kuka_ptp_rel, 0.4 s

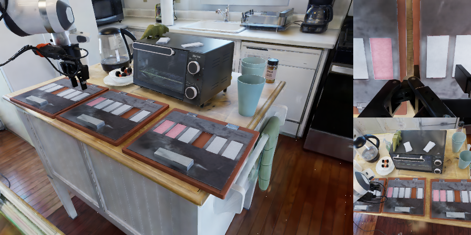R joints -17 24 40 -130 -27 145 43, 485 220 63, 0 0 -100, 0 100 0, 54. Camera 1 -567 410, 71 47 -52, 54 -84 -3

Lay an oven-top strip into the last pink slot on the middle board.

PTP_REL {A1 -5.61, A2 -5.35, A3 0.99, A4 -0.45, A5 6.53, A6 -2.69, A7 -5.93}
GRIP(53.0)
